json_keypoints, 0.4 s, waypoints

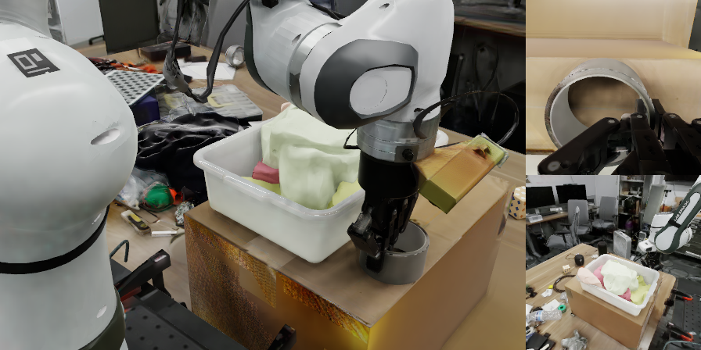R 376 -110 293, 0 0 -100, -100 -1 0, 8. Camera -128 -355 727, 65 58 -49, 66 -75 0
{"arm": {"points": [375.5, -109.5, 413.2, 389.5, -109.8, 293.3, 361.9, -110.0, 293.2]}}

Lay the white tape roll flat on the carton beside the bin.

{"arm": {"points": [374.0, -110.8, 412.3, 399.2, -111.0, 292.4, 349.1, -111.4, 292.3]}}
